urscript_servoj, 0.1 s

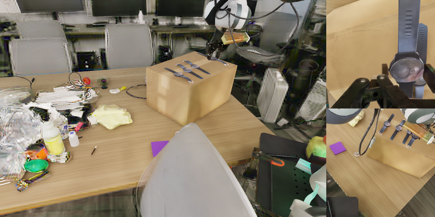R joints -16 38 -36 -95 35 143 -27, 520 -547 328, 24 -20 -95, 62 79 -1, 47. Camera 309 544 700, 35 -76 -55, -90 -43 3
servoj([-0.2837, 0.6651, -0.6211, -1.6575, 0.6022, 2.4907, -0.4709])
rq_move(106)

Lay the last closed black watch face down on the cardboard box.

servoj([-0.4166, 0.8443, -0.5552, -1.3659, 0.6330, 2.3965, -0.4931])
rq_move(232)
